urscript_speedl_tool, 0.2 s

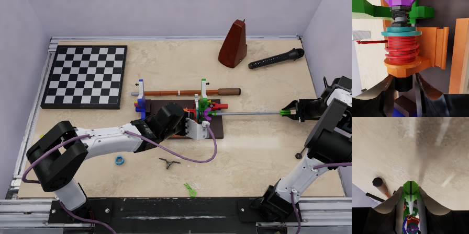R 399 907 506, -25 89 37, 1 39 -92, 18. L 7 863 475, 52 60 61, 0 72 -70, 25. Camera 957, -1 88 48, 100 1 0

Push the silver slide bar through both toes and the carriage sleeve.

speedl(in_tool([-0.018, 0.009, 0.022, 0.00, 0.00, 0.00]), a=5) # right
rq_move(245) # right
speedl(in_tool([-0.013, 0.018, 0.012, 0.07, 0.00, 0.00]), a=5) # left
rq_move(217) # left
